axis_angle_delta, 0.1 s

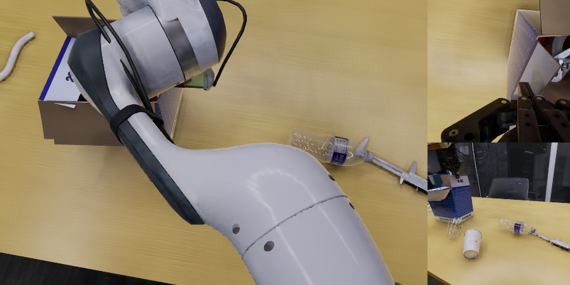R 592 382 303, 13 3 -99, -16 99 1, 1. Camera 219 216 989, 33 7 -94, 21 -98 0

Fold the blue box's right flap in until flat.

position: -0.5 1.5 -0.6; rotation: -0.03 -0.91 -0.41 2.1; gripper: 0.0
